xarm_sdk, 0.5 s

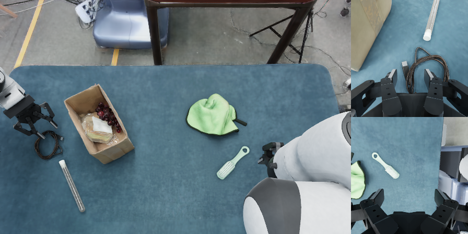R 324 -252 305, -3 2 -100, -100 2 3, 85. L 539 447 55, -42 -41 -81, -75 65 6, 46. Camera 252 -38 876, 39 0 -92, 1 -100 0
right.set_servo_cartesian([324.3, -251.9, 304.6, 178.5, 1.1, -91.1])
right.set_gripper_position(849)
left.set_servo_cartesian([538.8, 446.7, 55.3, 175.6, -35.9, -128.3])
left.set_gripper_position(464)

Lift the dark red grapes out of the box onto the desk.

left.set_servo_cartesian([562.4, 416.0, 170.2, 177.7, -25.5, -124.5])
left.set_gripper_position(461)
